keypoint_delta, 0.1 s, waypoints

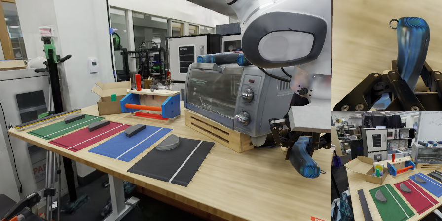R 283 242 429, 8 95 31, -96 -1 27, 34. Camera 305, -1 28 96, 100 5 0

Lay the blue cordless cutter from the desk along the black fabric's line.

R439488472471497516537498498
